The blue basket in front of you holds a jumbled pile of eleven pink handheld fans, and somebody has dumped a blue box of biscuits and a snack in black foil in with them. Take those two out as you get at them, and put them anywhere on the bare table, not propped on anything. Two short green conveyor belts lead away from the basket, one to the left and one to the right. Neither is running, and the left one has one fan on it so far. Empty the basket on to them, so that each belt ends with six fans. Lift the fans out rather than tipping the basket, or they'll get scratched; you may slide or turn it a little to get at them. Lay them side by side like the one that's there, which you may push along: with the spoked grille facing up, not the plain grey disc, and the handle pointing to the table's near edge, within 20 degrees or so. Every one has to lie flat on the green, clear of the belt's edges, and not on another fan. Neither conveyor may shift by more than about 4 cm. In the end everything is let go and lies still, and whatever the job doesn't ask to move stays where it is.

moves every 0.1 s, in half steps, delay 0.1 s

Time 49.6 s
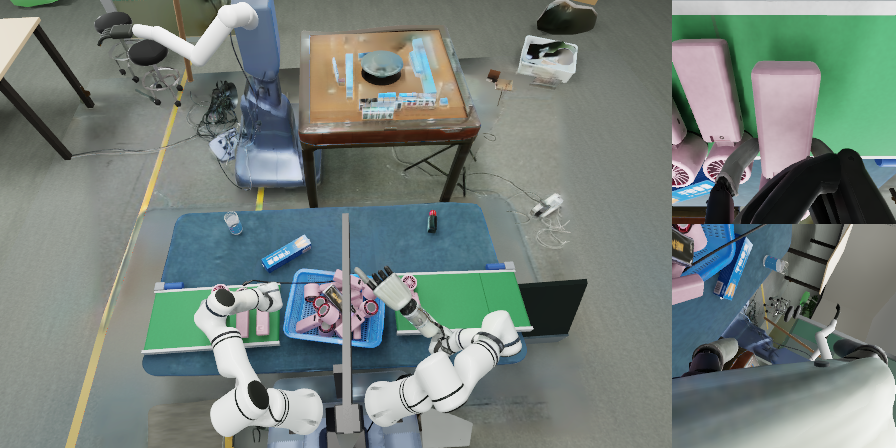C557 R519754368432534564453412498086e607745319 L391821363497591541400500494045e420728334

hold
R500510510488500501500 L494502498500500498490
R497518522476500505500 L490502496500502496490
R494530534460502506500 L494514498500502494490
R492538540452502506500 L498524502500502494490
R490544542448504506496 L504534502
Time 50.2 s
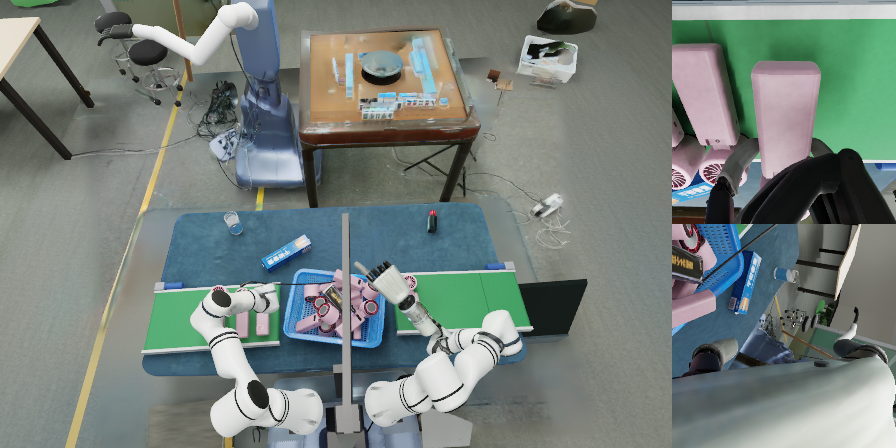C557 R518758373430545556457411517086e607744319 L390823362500591540400502495045e419728333

R488546543446504505500 L504540500
R486548543444504507495 L504534500
R486548543446506507500 L502526500
R484550541445508509493 L500512502500502500522
R482552541445508509495 L500504500500502498522
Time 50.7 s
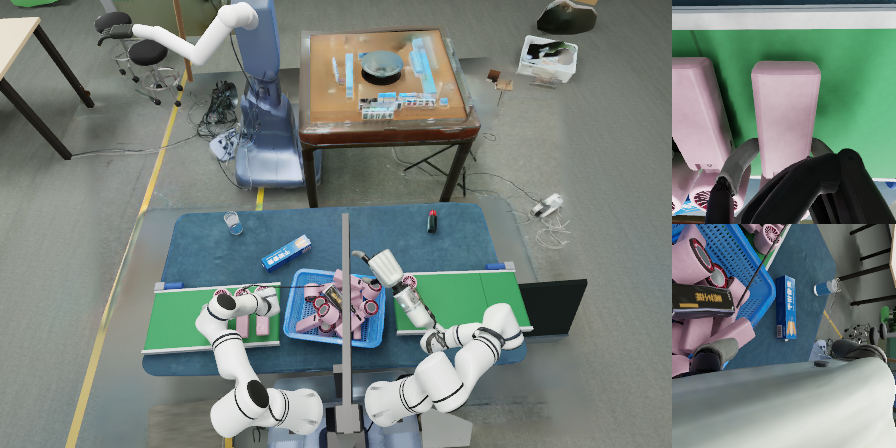C557 R516771384429562533465428561083e606740322 L390830362501592540400503496045e420733333

R480554537445510509500 L500500502500500500518
R480552535445510509500 L500500502500500500506
R479552529447512510500 L504488500
R479552529450516506500 L504472498
R473552521454518506500 L500456502
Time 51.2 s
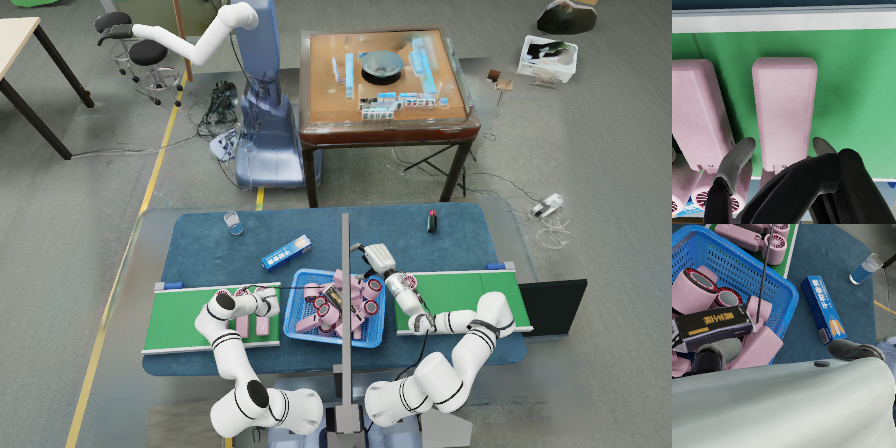C557 R513786394426567509479464591079e601736330 L390829362502592540400503497054e419732333

R471548517458520506500 L500454502
R473548513464522504500 L500456502
R475542513468522504500 L502460500
R478534507474518503500 L502478500
R482526507480516501500e457496526 L502494502
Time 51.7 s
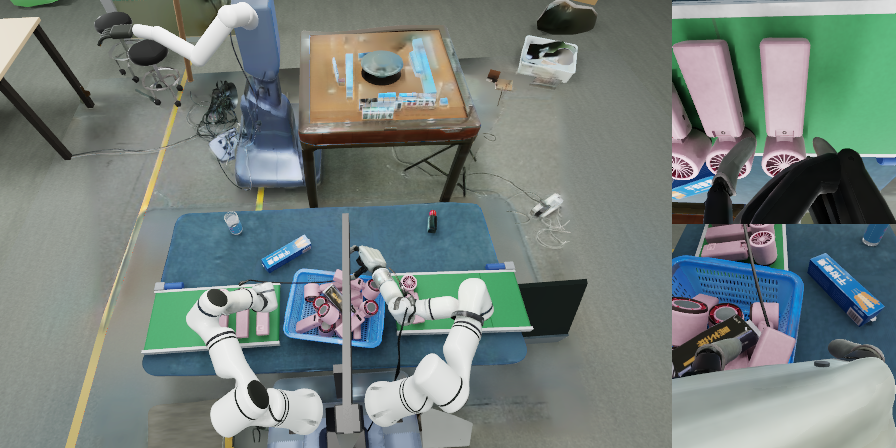C557 R507799398424565500498497600079e590735339 L390819362501592540400503497054e417724333

R488512503490508502500
R494502502
hold
hold
hold
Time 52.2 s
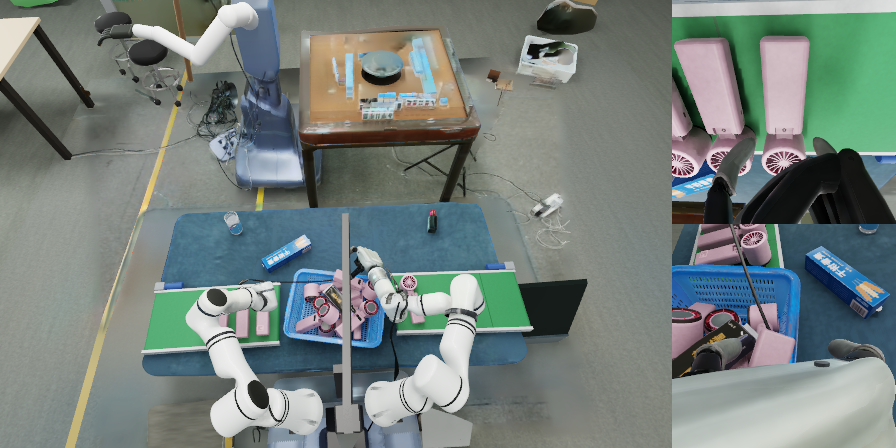C557 R505802399424565500504504600079e585735341 L390818362501592540400503496054e417723333

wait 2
R496518494
R495538488
R497558480
R499562480
R499554482
R499546484
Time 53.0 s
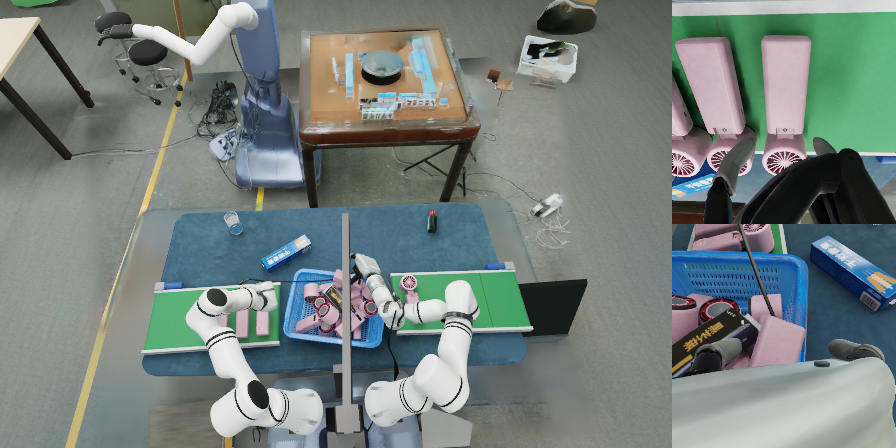C557 R504812396424565500503504600079e584743340 L390818362501592540400503496054e417723333

R500524490500500498460
R502512494500500498460
R502502500500500500460
R504502502500502500460
R504502502500502500460
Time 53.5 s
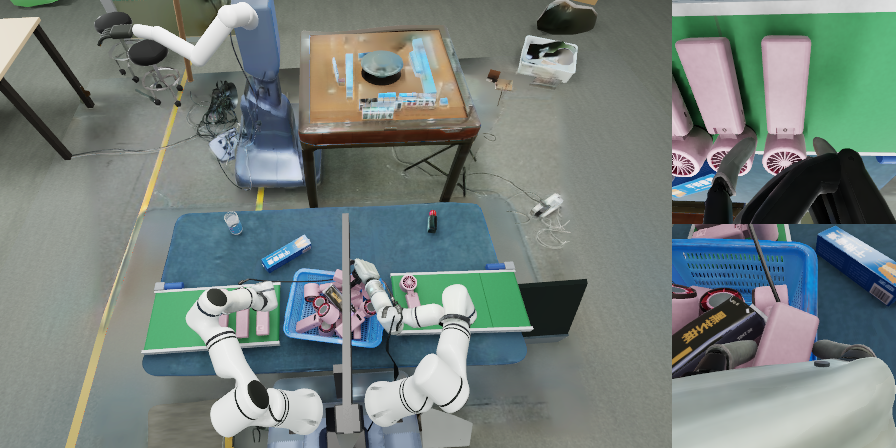C557 R503816394424565500503504600049e583746339 L390818362501592540400503496054e417723333

R504502502500502498460
R504484502
R504468500
R502446502
R500434504
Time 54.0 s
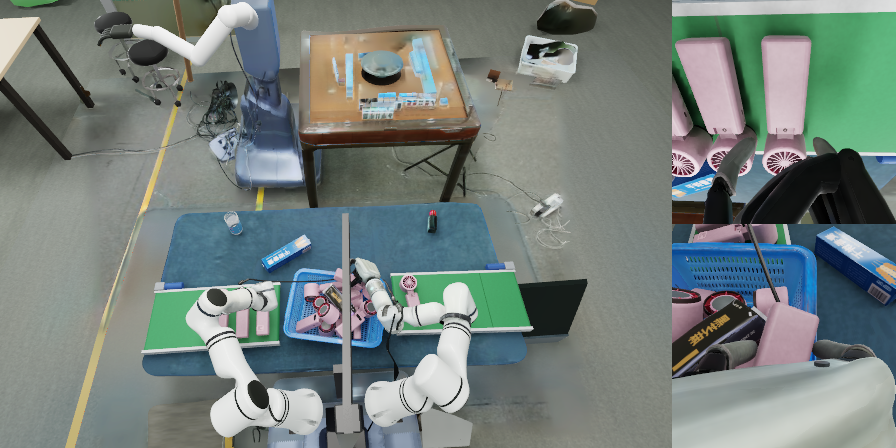C557 R505811394425566500505505600049e584743340 L390818362501592540400503496054e417723333

R496436504
R494446502
R494470500
R494486500
R494494498
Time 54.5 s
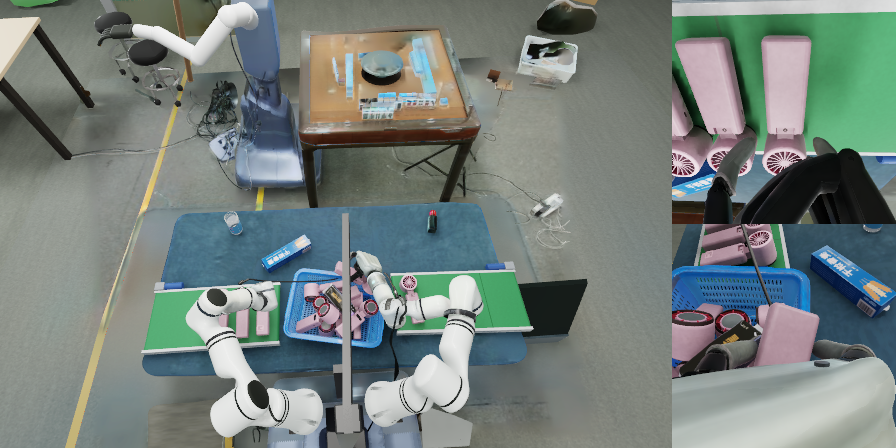C557 R505802394424565501505504600049e585736341 L390818362501592540400503496055e417723333

R494494498
R494494498
R494494500
R496496500
hold
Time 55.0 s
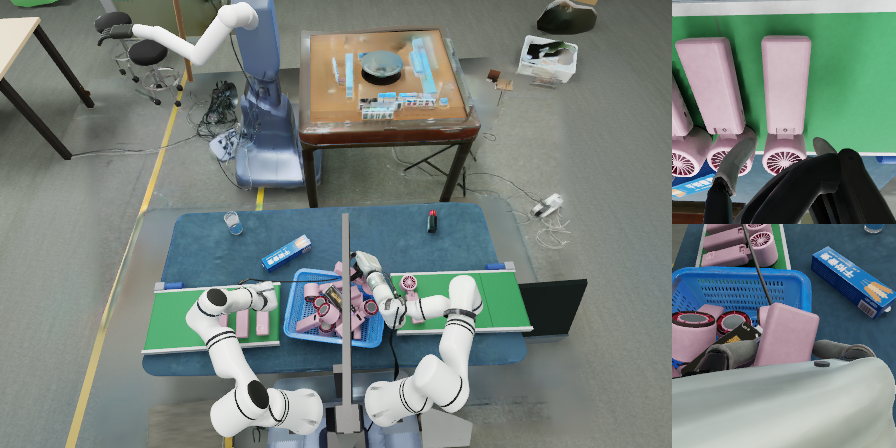C557 R504801394424565501504504600048e585736341 L390818362501592540400503496055e417723333

hold
hold
R490488492510494502490 L506482498496506490510
R483478483520490505490 L514466497491512482510
R476470467532484505490 L518442495487514471511
R472464459538482506490 L532434492484518463508
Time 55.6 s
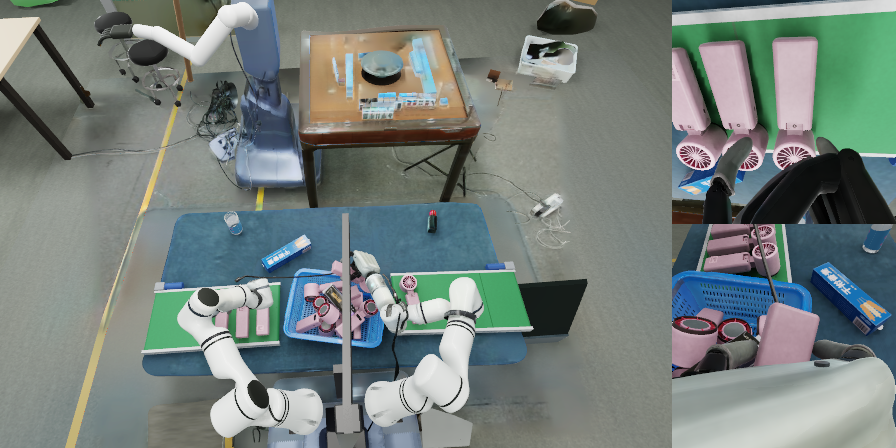C557 R501797392423563504499493600048e586739340 L393814361513593534401513503062e413715330

R468456450544478508490 L542418492486518459505
R468454448546476510490 L557414487486518455500
R471454445548474510490 L569412483488514451500
R475454443550474508490 L577412480488510451500
R477452441550474508490 L585416478490506451500
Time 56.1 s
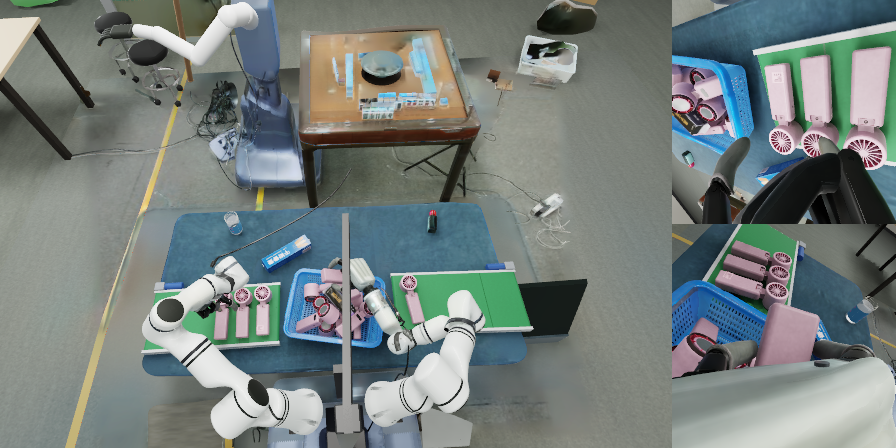C557 R493783380416553511481452586048e588749335 L407793357553584513415551515065e404695316

R479450439552472510490 L591418476492504450500
R483450439552472510490 L595422478490502447500
R485452437550472510490 L595426482490500447500
R483450437550472510490 L597432487491500445500
R483448437552470510490 L597434489491500445500e482530499
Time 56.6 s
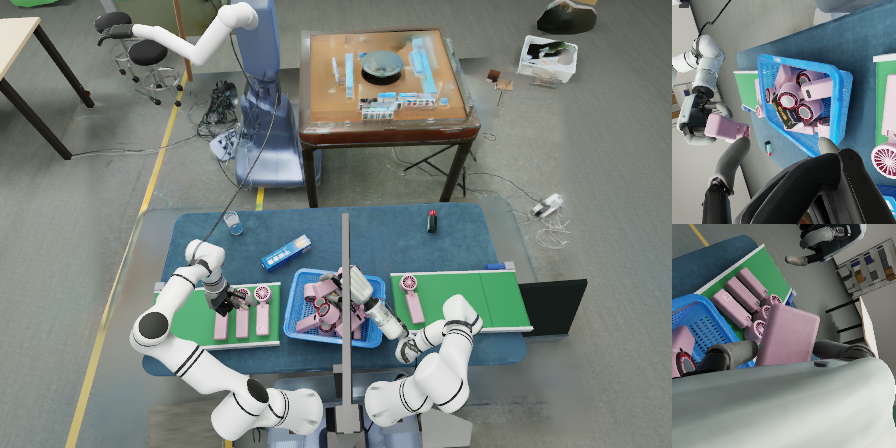C557 R487769364408539509470418549048e586752334 L431773352586551504449585513065e400691309

R485448437551470512490 L598440497491502445500e483542511
R487450439551470512490 L596444499491504445500
R489452439547472512490 L594446506490502447500
R491452443547472514490 L592448508492504448500
R490456447543474514490 L584452510494506454500
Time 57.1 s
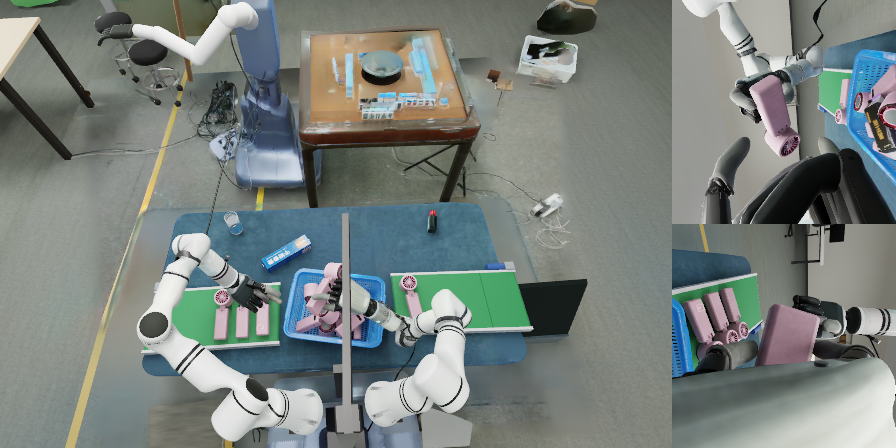C557 R484756348404527498473404500048e579751338 L456758353600506500494600507065e398700313

R490460453539476512490 L578456512494506458500
R494468464530482509490 L562466511496504468500
R495474472524486509490e486498505 L548474506495504476500
R499486486512492507490e496504500 L524486503497502488500e505526512
R500494500 L508496498e500516504
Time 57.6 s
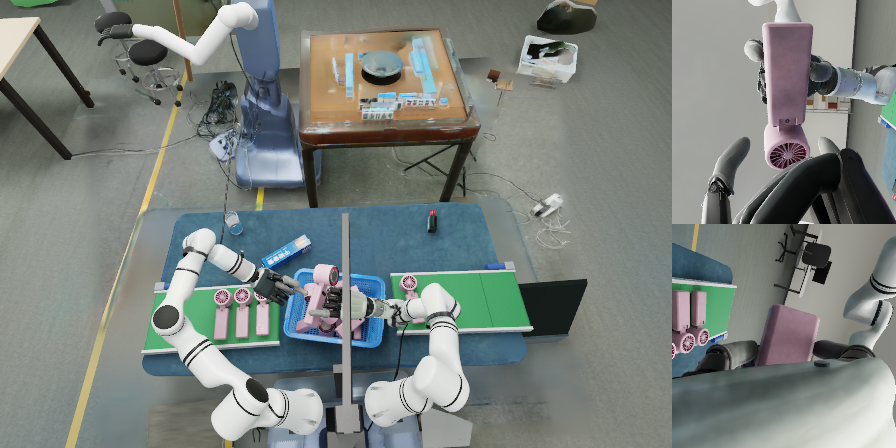C557 R482749338403521488484406469048e572748342 L472749356597476496524597503065e401710319

L498504500
hold
hold
hold
hold
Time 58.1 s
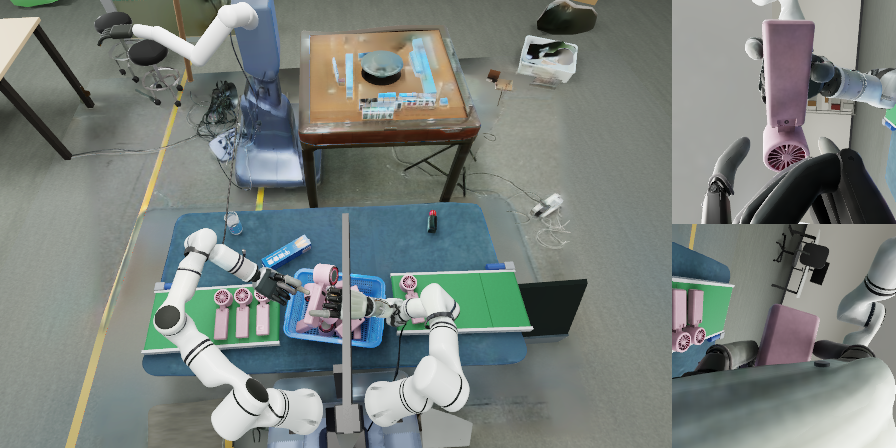C557 R482748338403520488485406468048e571749342 L473749356597475496525597503065e401712320

hold
L516500493500498494500
L533500486499498488500
L522498491498498490500
L520494493500498494500
L524494493500498494500
L524492493500500494500
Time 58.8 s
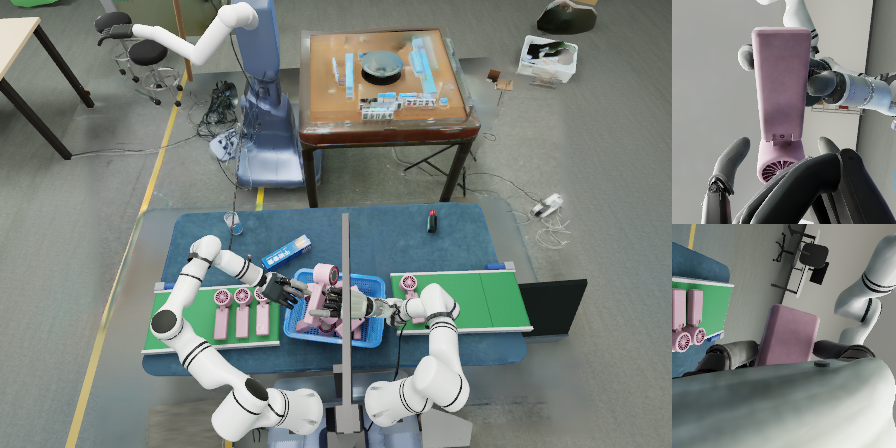C557 R482748338403520488485406468048e571749342 L478749353595469498531595502065e399714318

L520494495
L514494495
L512494497
L512494499
L514494499
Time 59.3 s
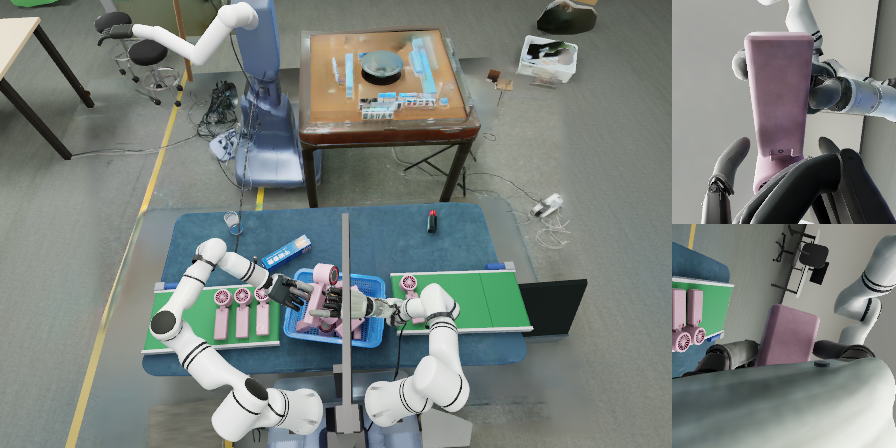C557 R482748338403520488485406468048e571749342 L482748352595468498532595502065e398714318

L514492499
L512494499
L506496498500500498460
L502496500500500498460
L500498500500500498460
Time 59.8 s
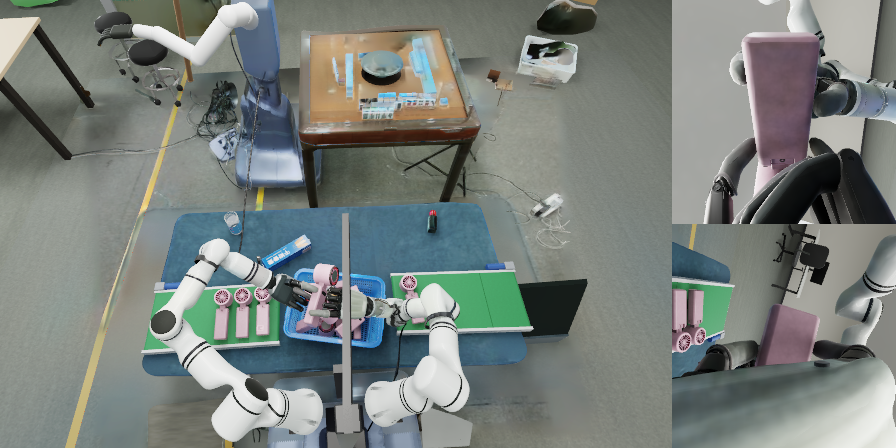C557 R482748338403520488484406469048e571749342 L485747351594467498533594502046e399714318

L500502500500500500461
L500502500500500500461
L500500500500500500461
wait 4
R500498500500500500526
R500498500500500500526
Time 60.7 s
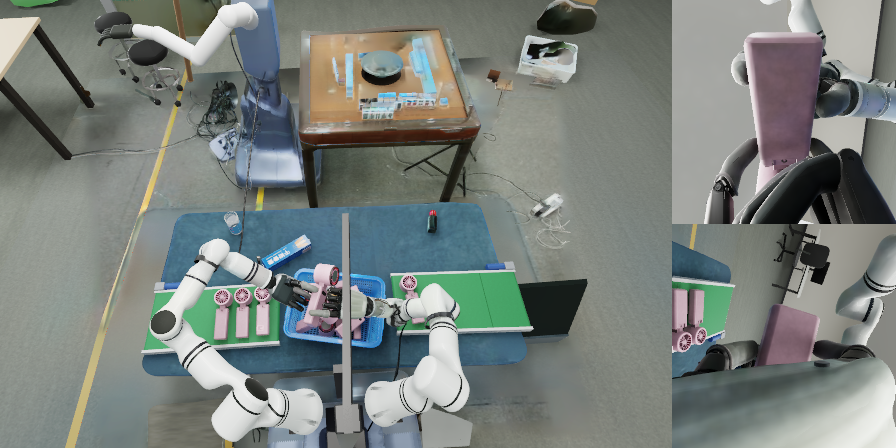C557 R482748338403520488484406469048e572749342 L485747351594467498533594502045e399714318

R500500500500500500521
R498506500500502496506
R498506500
R500506500
R500506500
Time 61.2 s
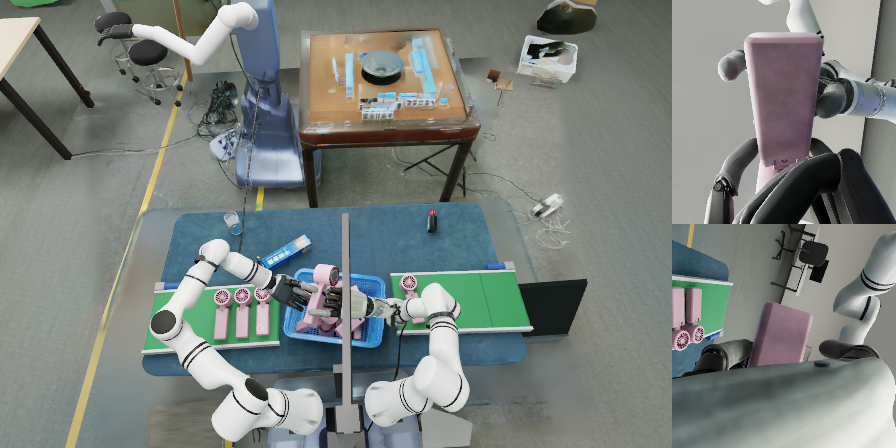C557 R482747338403520488485406469062e572748342 L485747351594467498533594502045e399714318

R517506489
R535504478
R549488470500500504500
R554474468498500506500
R549452486498502508500 L478514507502496510490
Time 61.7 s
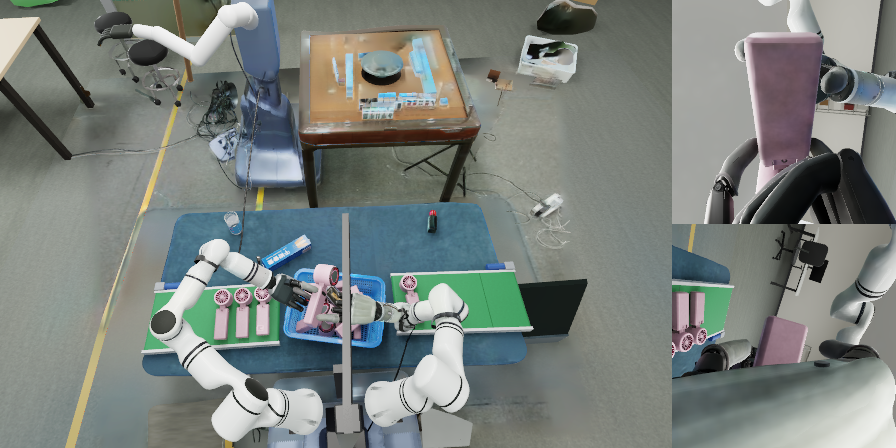C557 R489746334402519489486406469063e578747341 L485747351594467498533594502045e398713317

R540434508498504510500e549476488 L453528512503492522490
R532424542500504506500e544462492 L425548519502486538490
R529426563500506500500 L409560522502484546490
R539446568500506494500 L399572523502484552490
R550468554501500488500 L397576523501486554490
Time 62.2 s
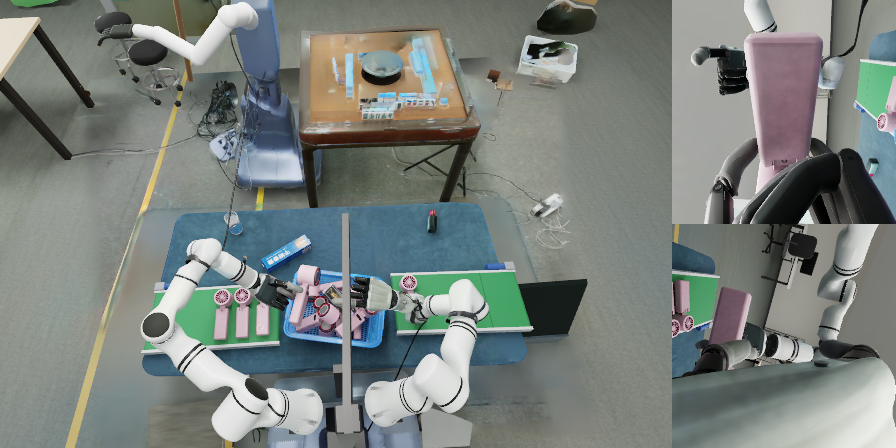C557 R499731341402515490488405472063e588738339 L469757355600494507506600505045e397706314

R565492533504498490500 L397580521501486554490
R575506514504500494500 L397582519500486552490e506490502
R566516497504498498500e540516468 L395578521500488550490e506498506
R552514494e534528468 L393576521502490550490
R526506499 L389566521502488550490
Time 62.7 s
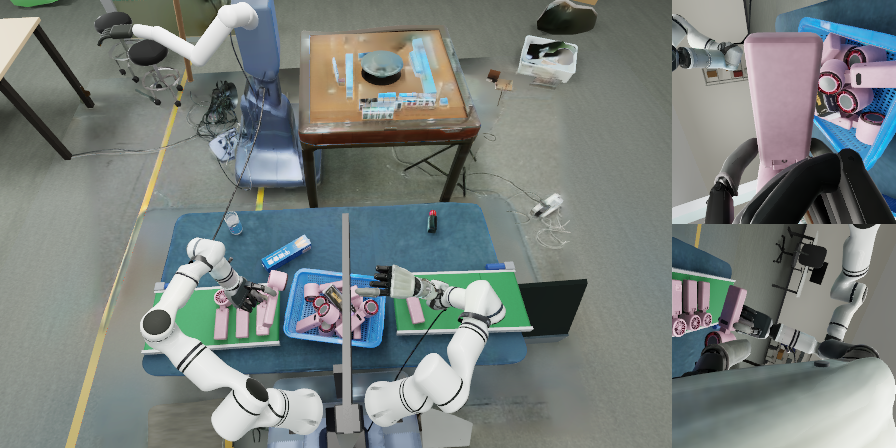C557 R515731345403521487484406470063e596732335 L443777361591538519461592503045e399701314

R508500500 L385560521504486550490
L379548524506486550490
Re509518486 L375540524506488550490
Re511522484 L373536522506486550490
L375536520506486550490e505524516
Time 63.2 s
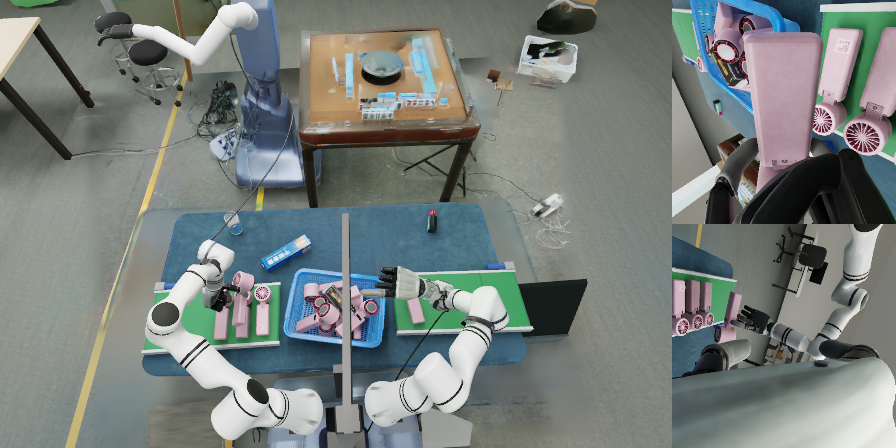C557 R517731345403521488484406469063e599735332 L414791366563571532425567498045e402701317

L377544514508490552490e505534520
L379552508506492552490
Re507520486 L392562499504496552490
Re509522484 L406570498506498550490
L426576491502502544490
